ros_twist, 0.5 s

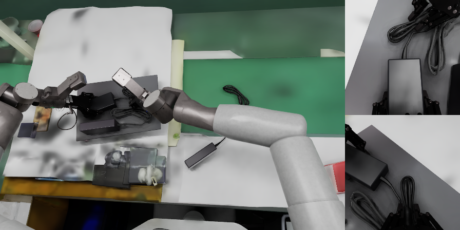R 496 241 98, 44 56 -70, 79 -61 1, 19. L 465 391 95, 22 -52 -82, -92 -39 0, 59. Camera 148 -1 832, 35 11 -93, 4 -99 -10

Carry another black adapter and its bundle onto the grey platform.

right_twist: {linear: {x: -0.002, y: 0.002, z: 0.000}, angular: {x: 0.00, y: 0.01, z: 0.00}}
right_gripper: {position: 0.000}
left_twist: {linear: {x: 0.000, y: 0.000, z: 0.000}, angular: {x: 0.00, y: 0.00, z: 0.00}}
left_gripper: {position: 0.018}
